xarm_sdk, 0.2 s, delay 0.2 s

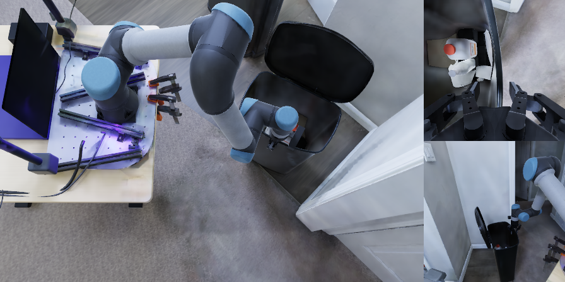R 595 -71 557, 3 4 -100, -50 -87 -5, 49. Camera 328 -495 1929, 1 29 -96, 100 0 1
arm.set_servo_cartesian([594.7, -71.2, 557.3, -176.9, -0.3, -29.8])
arm.set_gripper_position(493)

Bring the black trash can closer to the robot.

arm.set_servo_cartesian([594.5, -71.4, 551.0, -176.8, -0.3, -29.8])
arm.set_gripper_position(2)
